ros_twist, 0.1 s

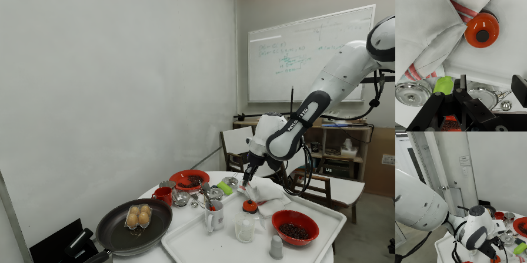R 683 -239 149, 31 -1 -95, 4 100 0, 60. Camera 422 545 606, 53 -81 -24, -84 -54 -6

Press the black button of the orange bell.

twist: {linear: {x: 0.002, y: 0.004, z: 0.004}, angular: {x: 0.00, y: 0.00, z: 0.00}}
gripper: {position: 0.060}
